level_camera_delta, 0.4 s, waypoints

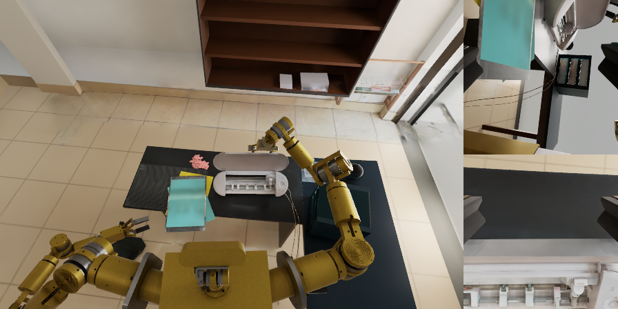R 170 1112 783, 1 90 44, 100 1 -3, 89. L -423 1226 412, 86 25 44, 23 -97 12, 90. Camera 1335, 0 83 56, 100 0 0

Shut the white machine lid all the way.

R498491445499500500502 L500500500500500500501
